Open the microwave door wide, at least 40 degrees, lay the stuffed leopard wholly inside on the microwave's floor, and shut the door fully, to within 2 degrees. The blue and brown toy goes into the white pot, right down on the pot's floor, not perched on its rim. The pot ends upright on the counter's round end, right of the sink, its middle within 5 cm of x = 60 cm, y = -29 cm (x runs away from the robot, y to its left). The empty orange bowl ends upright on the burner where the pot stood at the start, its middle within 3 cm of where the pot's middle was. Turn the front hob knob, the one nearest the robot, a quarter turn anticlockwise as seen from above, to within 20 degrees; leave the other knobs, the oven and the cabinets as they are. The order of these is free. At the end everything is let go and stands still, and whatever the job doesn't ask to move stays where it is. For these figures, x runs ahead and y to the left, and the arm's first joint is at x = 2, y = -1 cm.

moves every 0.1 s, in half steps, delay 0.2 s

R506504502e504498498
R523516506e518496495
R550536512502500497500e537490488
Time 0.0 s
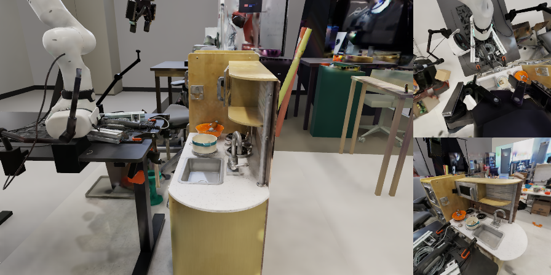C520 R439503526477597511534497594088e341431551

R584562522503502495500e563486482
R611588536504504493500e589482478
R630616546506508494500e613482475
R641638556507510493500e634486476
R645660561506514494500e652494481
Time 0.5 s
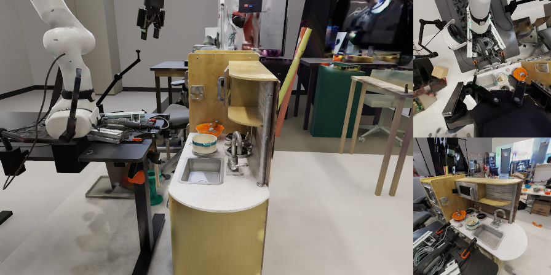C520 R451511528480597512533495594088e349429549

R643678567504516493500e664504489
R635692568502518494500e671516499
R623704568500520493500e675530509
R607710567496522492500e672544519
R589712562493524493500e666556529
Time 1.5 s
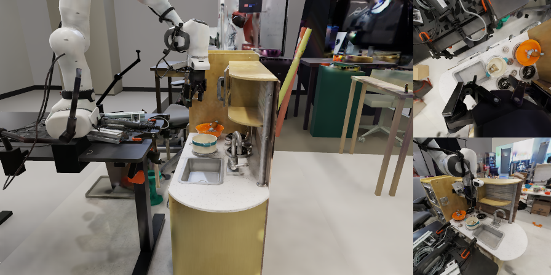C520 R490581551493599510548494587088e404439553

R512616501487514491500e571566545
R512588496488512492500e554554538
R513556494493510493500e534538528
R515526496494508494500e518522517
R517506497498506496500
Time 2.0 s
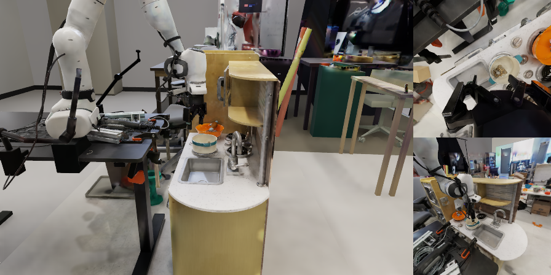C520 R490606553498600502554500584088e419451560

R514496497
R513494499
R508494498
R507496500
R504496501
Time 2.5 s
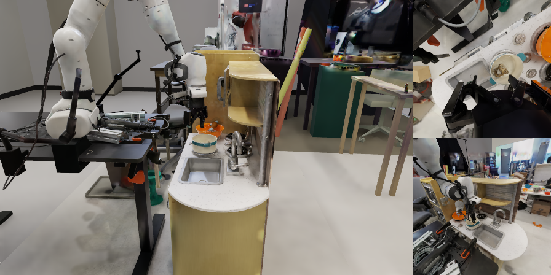C520 R491609552499600500555500583088e422453562

hold
hold
hold
hold
hold
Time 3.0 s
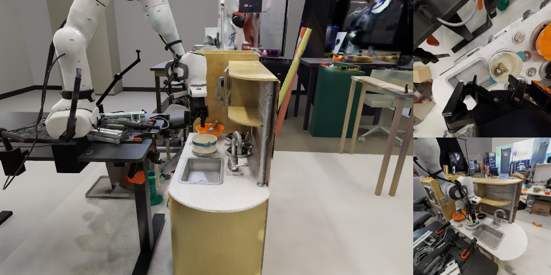C520 R492609552500600500557500582088e422453562

hold
R500516500500500500460
R501534503500500500460
R502554504500498500460
R504568505500498500469
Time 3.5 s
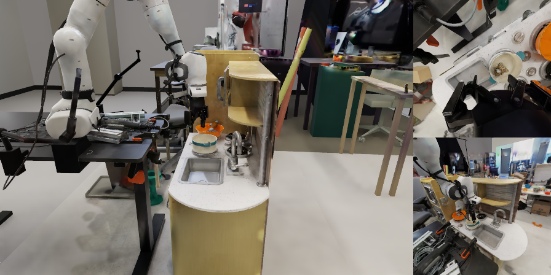C520 R492609552500600500557500582081e422454562

R507570504500498500478
R508564503501498498488
R512546501
R512536501
R510530499
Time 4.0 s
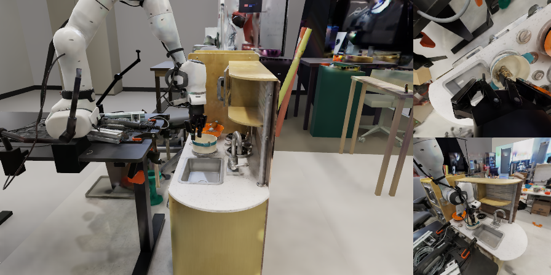C520 R491618553499600499558501582044e426459564

R509528501
R506528502
R506528502
R506528502
R506526502503494499500
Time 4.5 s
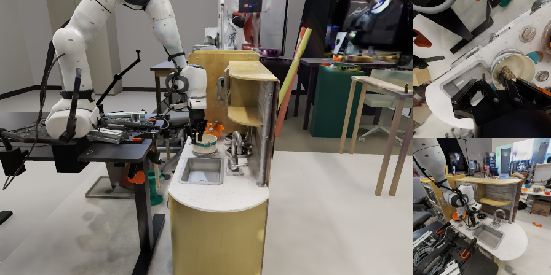C520 R491622553499600499558501581044e429463564

R506522502503494499500
R506516502503494499500
R506512502504496498500
R503508502504496498500
R503508502504496498500
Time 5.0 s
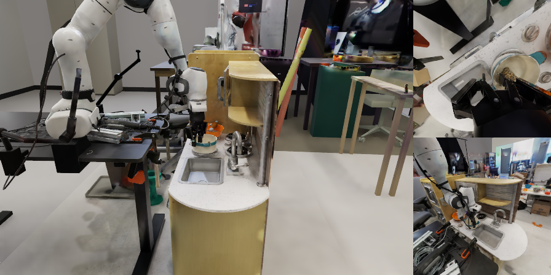C520 R491625553499600499558502581044e431465564

R503508502503494499500
R502506501
R503504499
hold
hold
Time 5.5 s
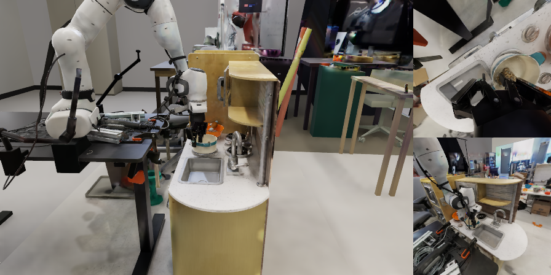C520 R492626553499600500557501582044e431466563

hold
hold
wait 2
R498500499500500500460
R497500501500500500460
R497500501500500500460
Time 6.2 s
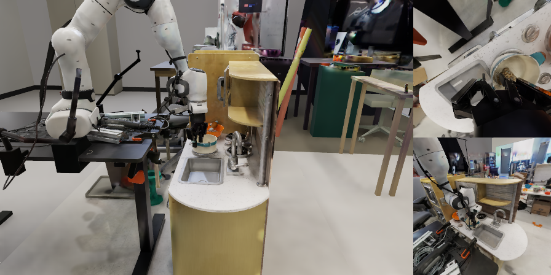C520 R492626553499600500556500583043e432466562

R497500501500500500468
R498500499500500500478
R498500499500500500487
hold
hold
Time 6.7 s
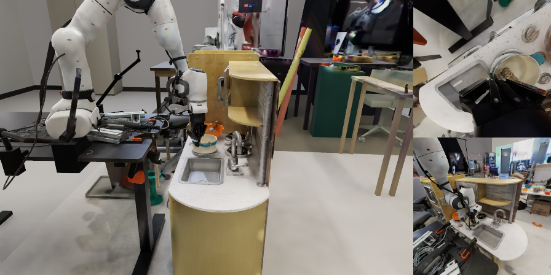C520 R492626553499600500556500583004e431466562

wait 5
R498480496
R498458492
R498438460
R497420428500496500497
R493428406
R491444398502494504497
R488460398501492506497
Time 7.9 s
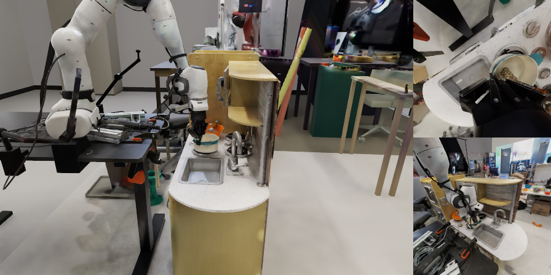C520 R494622547501600499556500583003e430464560

R487474433501492506497
R491480438501492506497
R495482439499492504497
R500482425499490504497
R503482442499492504497
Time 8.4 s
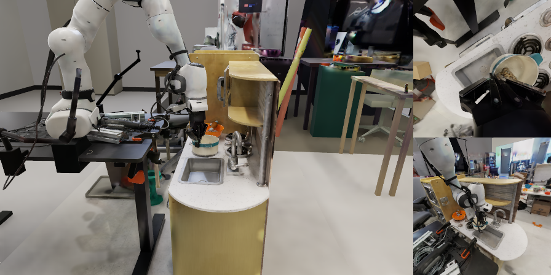C520 R493618530501600500555499583003e429461551

R505482431502492504497
R508484426502492504497
R509486415501490506497
R509490436499492504497
R510492432499492504497
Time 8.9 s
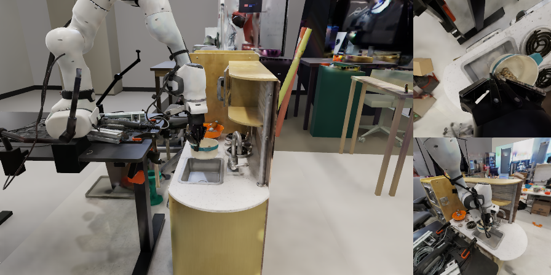C520 R493617516502600500553499585003e429461544

R510496427499492504497
R511498416499490504497
R510498435499492504497
R510498427501492506497
R511498423501492506497
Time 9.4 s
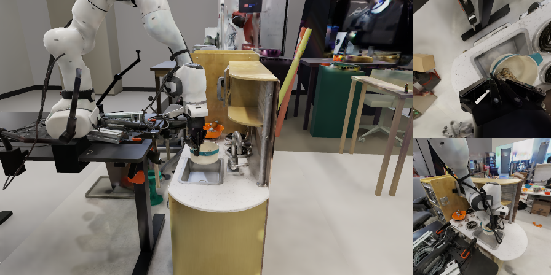C520 R493616503502600500551499586003e429462537

R513496412499490504497
R512496431499492504497
R512498428499492504497
R512498424501490506497
R513498412499490504497
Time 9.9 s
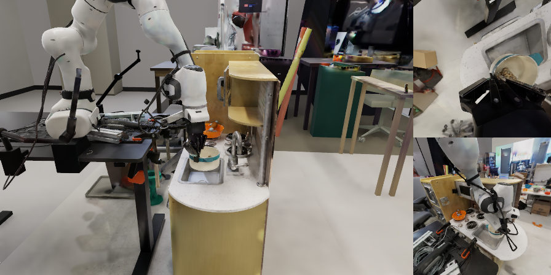C520 R494616489502600500549499587003e429464530

R511498430499492504497
R511502426498492506497
R511506423500492507497
R515508413500490507497
R515524409498492506497
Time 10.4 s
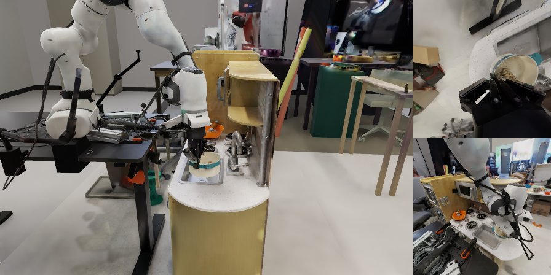C520 R494617475502600500547498588003e429468523

R515536413498492506497
R515544428498492506497
R514544442499492504497
R517532461499494504497
R516526472499494504497
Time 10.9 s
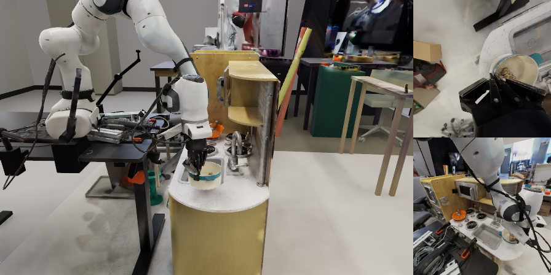C520 R495622461502600500546499589003e430476516

R517520482501494506497
R514516486501494506497
R513514487501494506497
R512514486499496504497
R510514485499496504497
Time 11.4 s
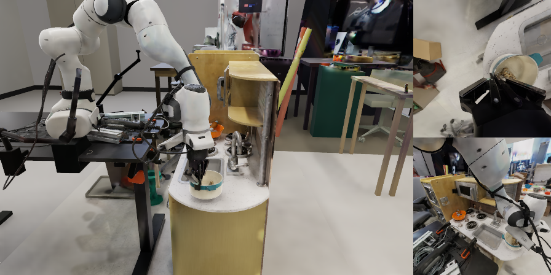C520 R496628457502600500545499589003e431482513

R509514487499496504497
R509510487499496504497
R509506489499496504497
R508504491499496504497
R506504492499496504497
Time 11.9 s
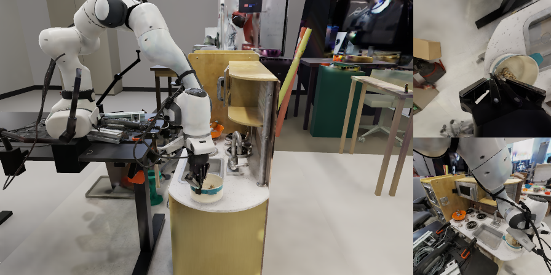C520 R497630455502600500545499589003e432485512

R504504493499496504497
R504504493499496504497
R504504493499496504497
R503504495
R501504496
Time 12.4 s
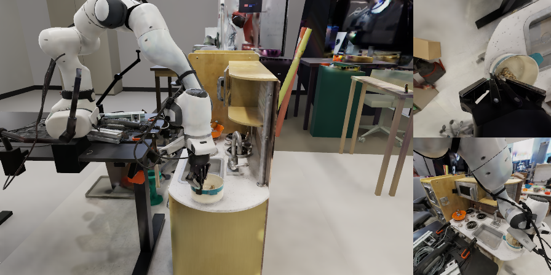C520 R497630455501600501544499590003e432486512

R499504497
R498504499
R498504499
R496504499
R497502501
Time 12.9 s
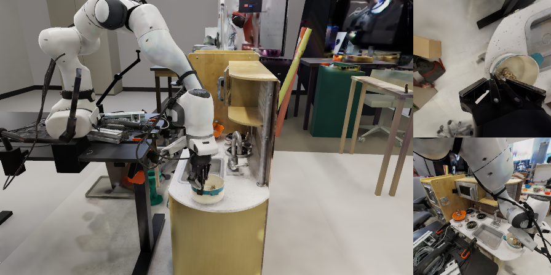C520 R498630454500600501542499591003e432487512

hold
hold
hold
R497502501500500500540
R497502501500500500540
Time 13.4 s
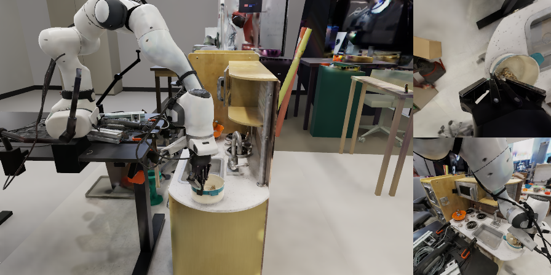C520 R498630454500600501543500590004e432487512

R498500499500498500539
R504492498498498499529
R509486497499498497520
R508484498499498497511
R504488501
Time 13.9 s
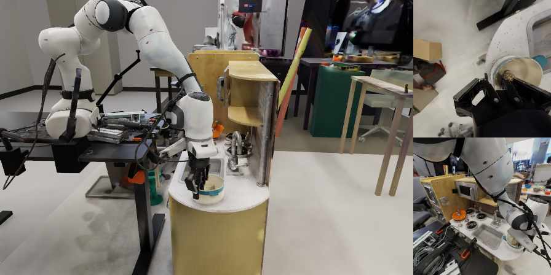C520 R497632454499600501544500590037e432488511

R501490503
R498492503
R498492503
R497494505
R494496506
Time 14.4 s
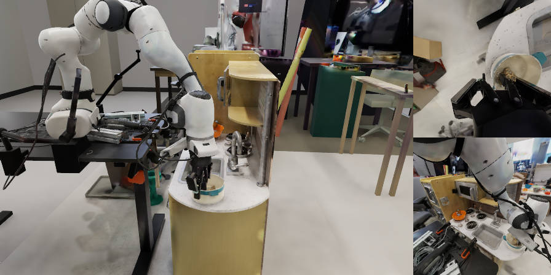C520 R498631454500600500543500590044e432488511

R494498506
R494500506
R494476506
R497454505
R500412514
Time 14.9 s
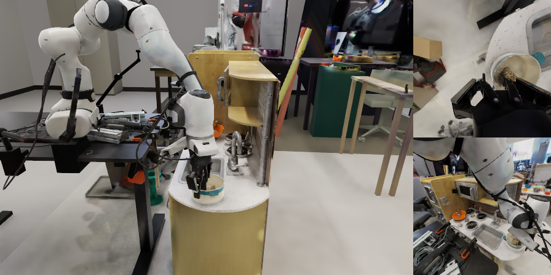C520 R498631454500600500543500590044e432487512

R498378525500500500500
R493368565499496497500
R488372600499494497500
R483398616499494497500
R480422612498494499500
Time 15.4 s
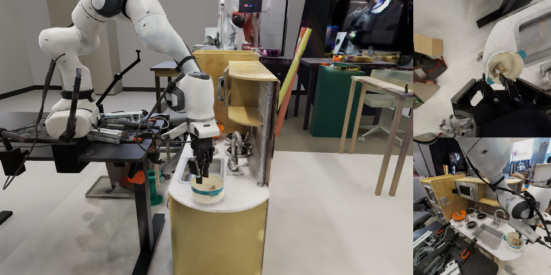C520 R500615457503600500542499591044e429476515

R481440600497498498500
R483460568
R488462562495502497500
R491458561496500495500
R495454569494500494500
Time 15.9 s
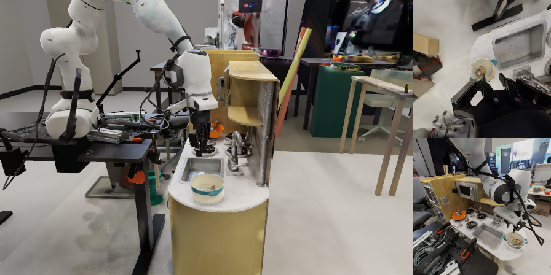C520 R499602477504600501536498593044e423459526

R497458558496502495500
R498454564496502495500
R500452565496502495500
R501450570494500494500
R501458556494502494500
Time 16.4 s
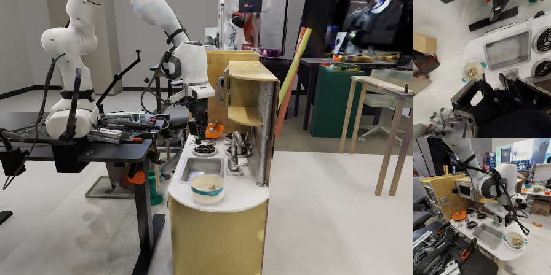C520 R498595490507600500533498594044e419452532

R502456559494502494500
R500454560494502494500
R502448569494500494500
R504456555496502495500
R504454558496502495500
